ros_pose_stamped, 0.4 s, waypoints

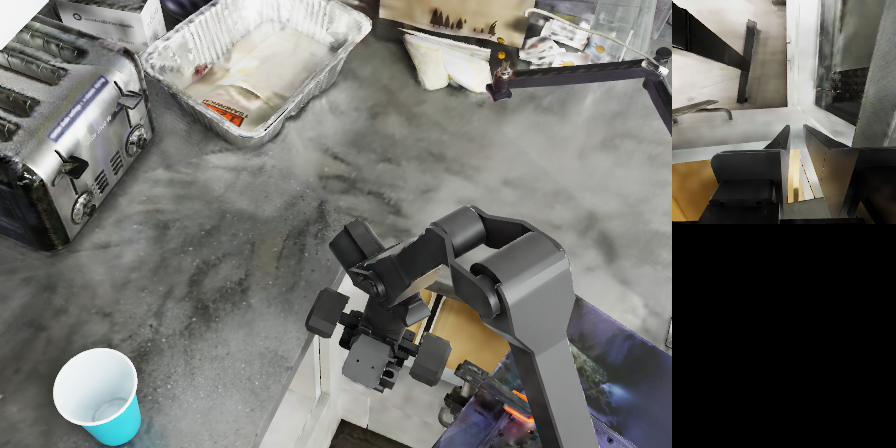R 348 -99 -19, 12 7 -99, 95 27 13, 15. Camera 69 317 1022, 36 -44 -82, -78 -63 0
pose: {position: {x: 0.3477, y: -0.0994, z: -0.0192}, orientation: {x: 0.601, y: 0.796, z: 0.063, w: 0.025}}
gripper: {position: 0.0154}

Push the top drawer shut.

pose: {position: {x: 0.3481, y: -0.0959, z: -0.0432}, orientation: {x: 0.601, y: 0.797, z: 0.053, w: 0.020}}
